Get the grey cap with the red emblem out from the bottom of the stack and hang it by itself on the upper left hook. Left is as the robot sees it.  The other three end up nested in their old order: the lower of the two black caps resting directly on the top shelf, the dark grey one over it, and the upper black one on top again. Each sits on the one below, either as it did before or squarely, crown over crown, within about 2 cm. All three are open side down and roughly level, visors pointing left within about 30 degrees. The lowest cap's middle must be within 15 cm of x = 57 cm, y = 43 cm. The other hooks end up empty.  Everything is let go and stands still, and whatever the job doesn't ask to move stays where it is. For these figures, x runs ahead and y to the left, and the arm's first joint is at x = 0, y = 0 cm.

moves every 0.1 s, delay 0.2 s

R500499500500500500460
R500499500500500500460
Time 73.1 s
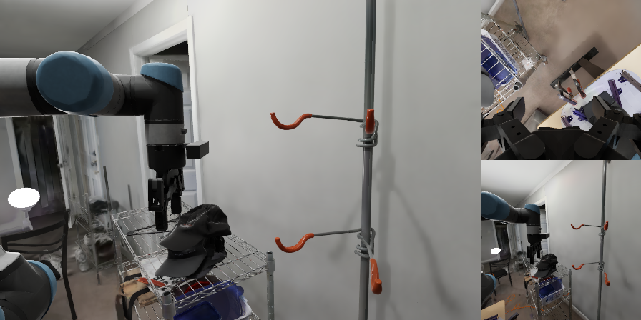C508 R461552384498600501491500400085

R500499500500500500460
hold
R500499500500500500460
R499500500500500500460
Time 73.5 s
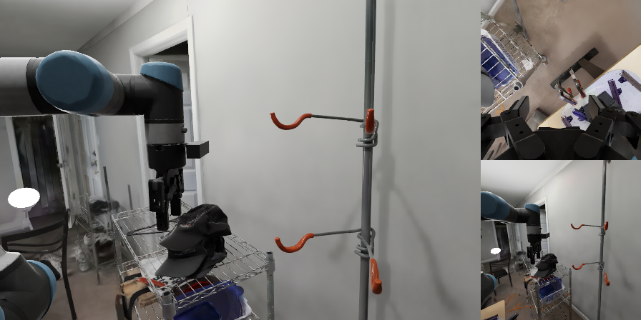C508 R461552384498600501491500400068

R499500500500500500472
R499500500500500500473
R499500500500500500480
R500500500500500500493
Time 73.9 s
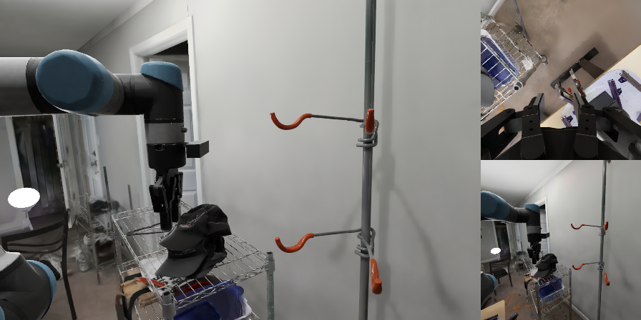C508 R461551384498600501491500400032

hold
hold
hold
R503497505
